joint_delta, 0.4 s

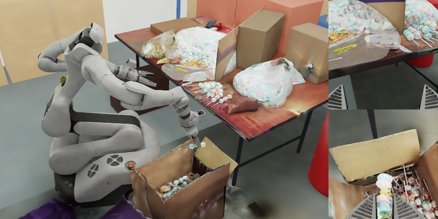R joints 56 -69 -127 -111 122 -39 -33, 526 -264 502, 34 10 -94, 23 -97 -2, 25. L joints 127 -4 -9 -163 -5 17 -6, 341 267 625, 93 2 -35, 1 -100 -2, 119. Camera 165 -1605 1674, 11 82 -56, 99 -13 0

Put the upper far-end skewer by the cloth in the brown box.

R406477504525366544590499 L500500500500500500500499
